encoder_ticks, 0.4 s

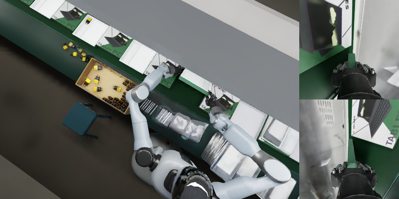R joints -127 -62 82 104 -124 28 -9, 616 30 210, 68 42 -60, -66 1 -75, 31. L joints 145 49 -75 -58 144 22 -8, 755 269 90, 66 -47 -59, 66 0 75, 31. Camera 137 264 1368, 17 10 -98, 53 -85 0
602,1340,2977,3230,639,2363,1944,31,3701,2600,1199,1392,3681,2301,1953,31

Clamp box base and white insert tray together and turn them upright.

590,1323,2982,3253,670,2429,1892,0,3703,2594,1209,1368,3692,2288,1978,0
